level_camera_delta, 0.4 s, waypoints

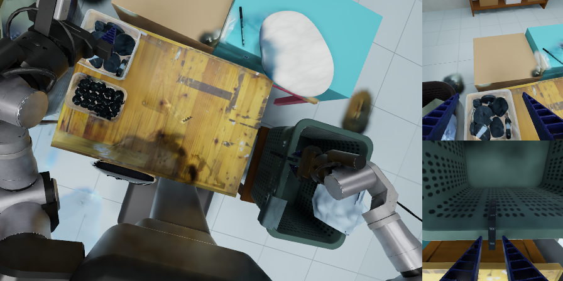R 424 822 -154, 0 100 0, -26 0 -97, 34. L -183 615 230, 37 58 73, 89 2 -46, 103. Camera 871, 15 98 -9, 99 -15 0

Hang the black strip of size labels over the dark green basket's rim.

R500446500500500500501 L500500500
